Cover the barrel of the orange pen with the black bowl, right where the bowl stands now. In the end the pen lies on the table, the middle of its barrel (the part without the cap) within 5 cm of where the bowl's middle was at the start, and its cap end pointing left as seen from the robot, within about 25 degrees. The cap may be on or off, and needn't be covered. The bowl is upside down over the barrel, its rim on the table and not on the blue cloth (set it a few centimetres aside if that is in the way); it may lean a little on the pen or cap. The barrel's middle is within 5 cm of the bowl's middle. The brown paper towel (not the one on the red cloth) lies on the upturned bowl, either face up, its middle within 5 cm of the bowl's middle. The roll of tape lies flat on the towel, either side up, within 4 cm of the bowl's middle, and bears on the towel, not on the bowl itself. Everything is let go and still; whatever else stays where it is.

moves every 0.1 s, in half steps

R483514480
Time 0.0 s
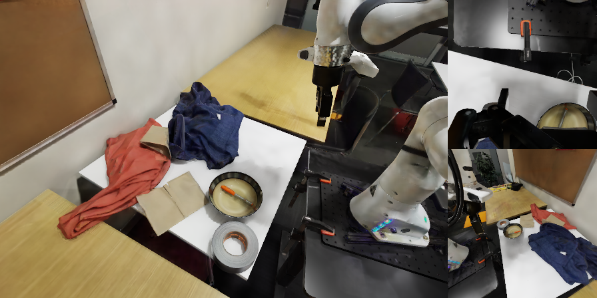C543 R584595387520597488472494404087e666492332

R466528460502500504500
R451542441
R458538448
R457540446503500503500
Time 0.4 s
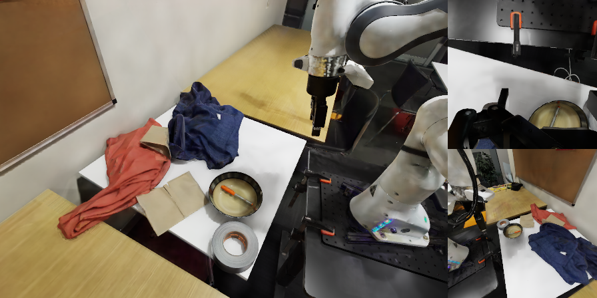C543 R578600380518598489474494404087e664491333

R451540444503502505500
R443544437503502505500
R457536449505502504500
R455538448
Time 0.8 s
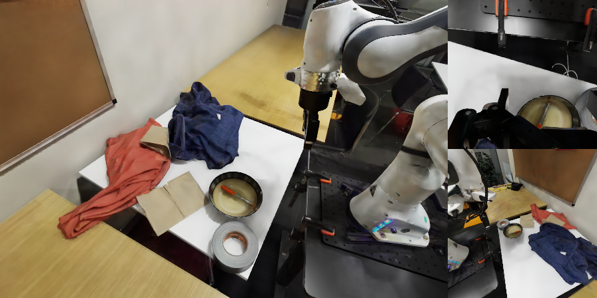C543 R572606372517598491475495403087e661490335

R452540445503504505500
R446544437503504505500
R457536449
R455538448502502504500
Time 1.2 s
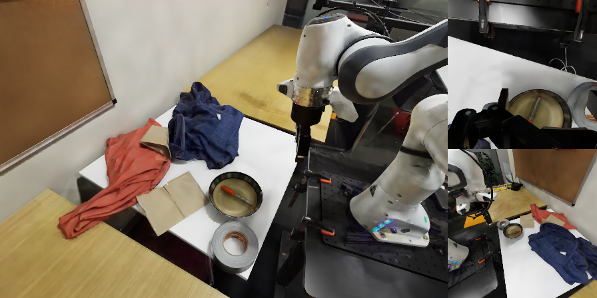C543 R565611364514599492476496403087e656488337

R452542445
R446546437502502504500
R457538449
R457540446503504503500
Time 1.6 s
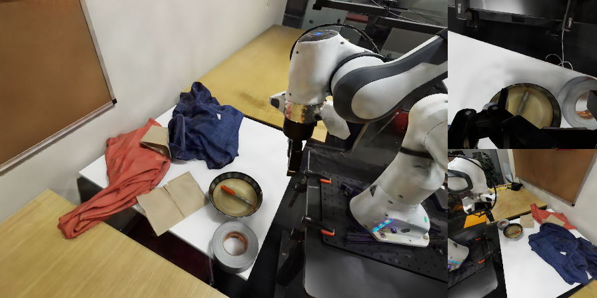C543 R559617356513599493477496403087e649486339

R451542444502504504500
R443544437503504505500
R453536448
R451538447500502503500
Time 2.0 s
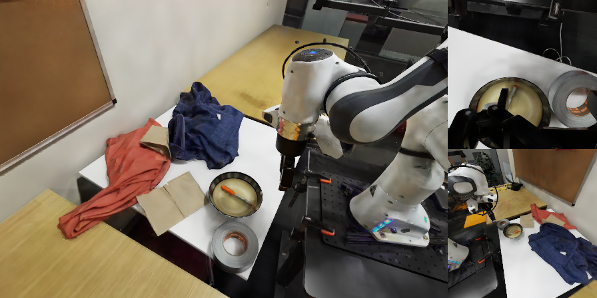C543 R553623348510599495477497403087e640485340

R444540443500502503500
R436544436502502504500
R448536447
R448540444
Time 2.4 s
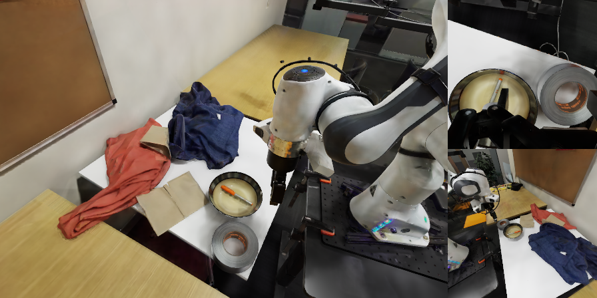C543 R546628340508600496478498402087e630485340

R445542441500504503500
R437546435502504504500
R448538444
R447540443500502503500
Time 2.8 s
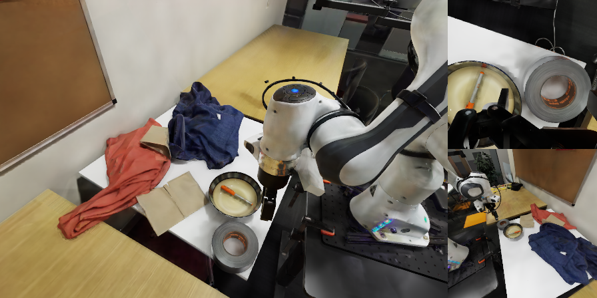C543 R540634332506600497478498402087e620487339

R442542444502502504500
R438546438
R448538450
R447542445503500503500
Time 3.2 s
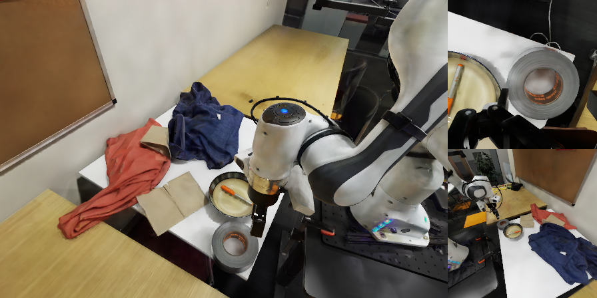C543 R533639324505600497478498402087e609489338

R442544444505500504500
R441546440503500505500
R450540448
R454538452
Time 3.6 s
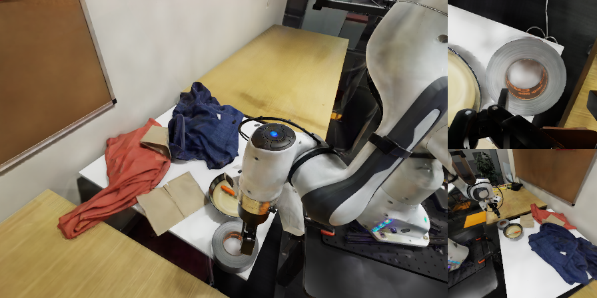C543 R527645316503600498480499402087e600493337

R458534460503502503500
R459528464
R463524470
R467520477
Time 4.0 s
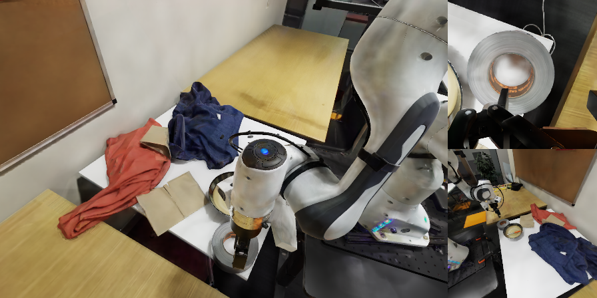C543 R523649310502600499480499402087e594496335

R472518483502502504500
R474514488
R478514489
R478512489
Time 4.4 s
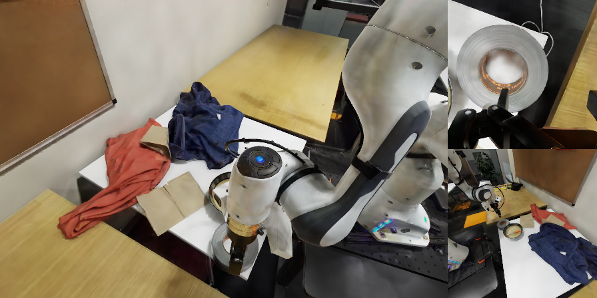C543 R521651308502600499480499402087e591498334

R478512489
R481510491
R483506495
R487504499
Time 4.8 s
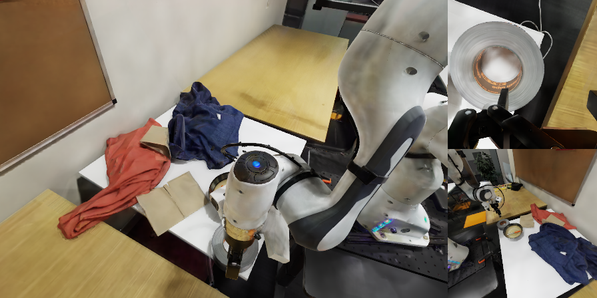C543 R519652306502600499480499402087e589499334

R489502501
R490502502
R490502502
R492502501
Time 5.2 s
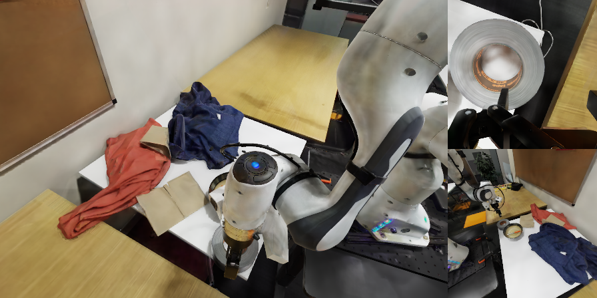C543 R519652307501600499479499402087e589499333

R494502500
hold
hold
hold
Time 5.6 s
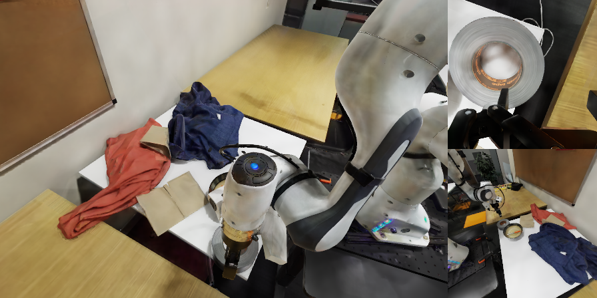C543 R518652307501600500479500402087e588500333

hold
hold
R509524505502500501483
R515550510502500501483
R519576511500500500479
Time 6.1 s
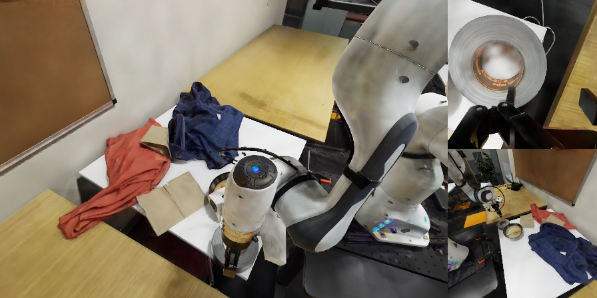C543 R518655307500600500479500402072e587501333

R522584508500500500489
R518580507500500500492
R512556505
R504544501
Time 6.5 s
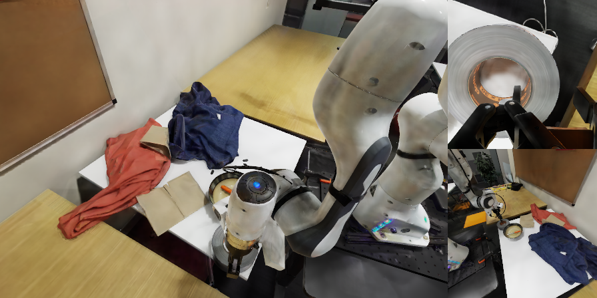C543 R521667309500600500479500402062e580507331

R498532499
R496528499
R497526500
R497524500
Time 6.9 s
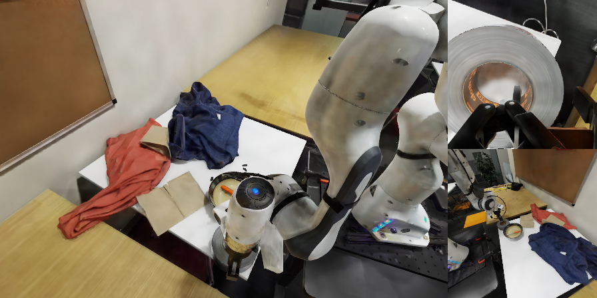C543 R521671309500600500479500402062e577510330

R497524500
R498522499
R498522499
R498518499
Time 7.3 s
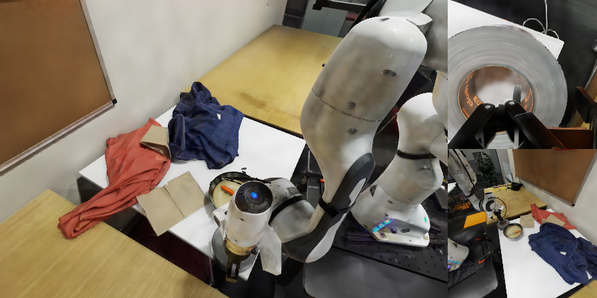C543 R521674309500600500479500402062e575512329

R498512499
R497506500
hold
hold
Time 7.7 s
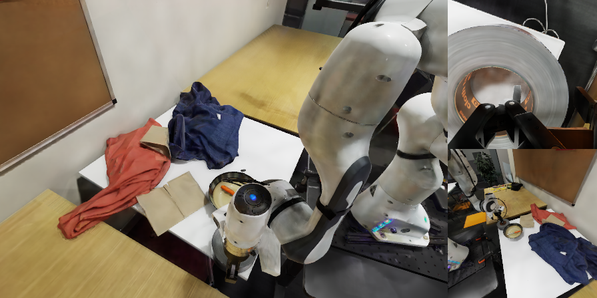C543 R521675308500600500479500402062e574513328

hold
hold
hold
R502500501500500500460
R502500501498500499460
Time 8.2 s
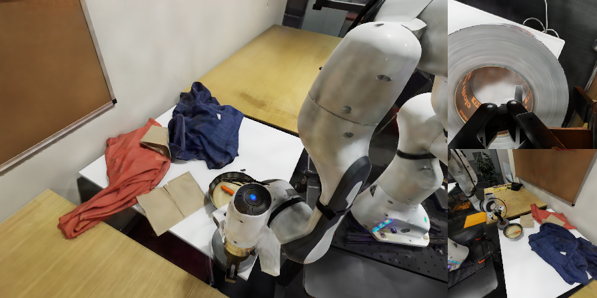C543 R521675308500600500479500402054e574513328

R502500501498500499460
R503500500498500499460
R503500500498500499461
R503500500498500499462
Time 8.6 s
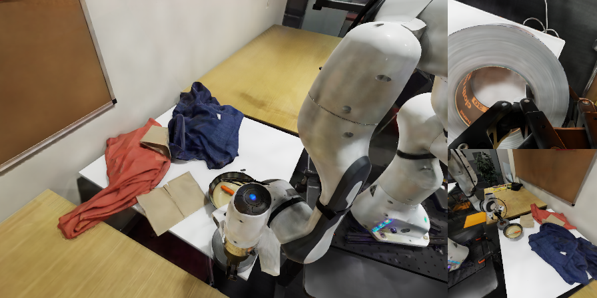C543 R521675309500600500479500402037e574513329

R503500500498500499462
R503500500500500500462
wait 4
R492464482
R482428466
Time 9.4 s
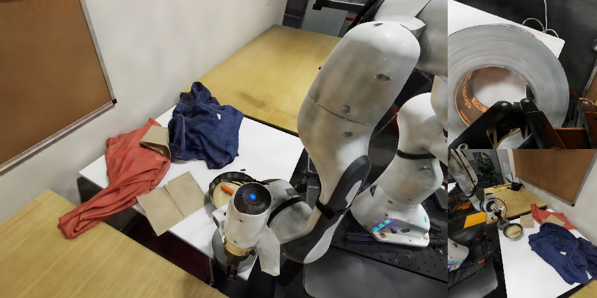C543 R520675308500600500479500402037e574513329

R466428441
R452432424
R448446420
R447464414
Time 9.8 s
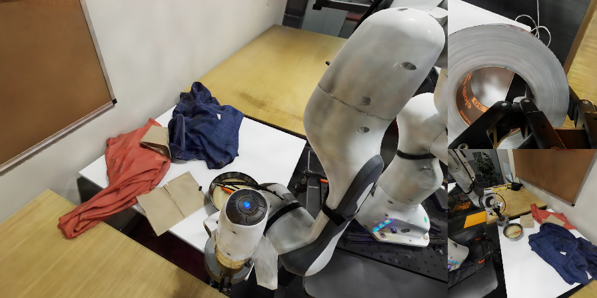C543 R515669298499600500481499402037e576511327

R447476411
R446484413
R443492410
R440494410
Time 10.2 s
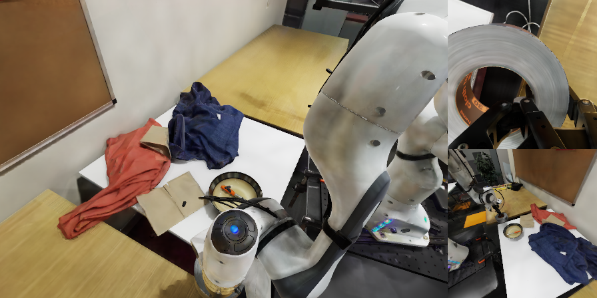C543 R508667286499600500481500402037e575514322

R440496410
R439494409
R438494406
R440492408
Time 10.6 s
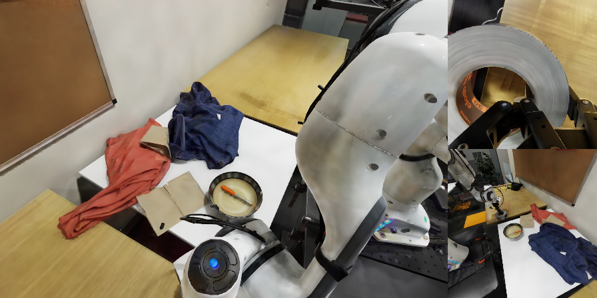C543 R501667274499600500481500402037e572520317

R445500414
R452506424
R459510435
R465510446
